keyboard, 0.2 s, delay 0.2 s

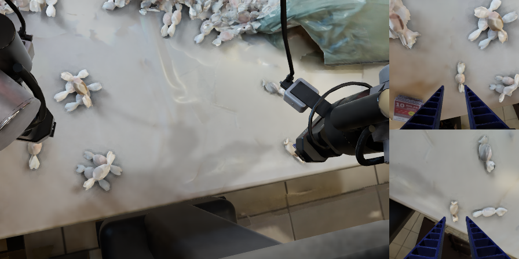R 372 647 56, 0 100 0, 72 0 69, 37. L -133 648 62, 0 100 0, 99 0 -15, 37. Camera 718, 23 97 10, 97 -24 0

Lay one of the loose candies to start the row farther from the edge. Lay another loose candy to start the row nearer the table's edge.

R> f2 s4 x1 L> f2 s4 x1
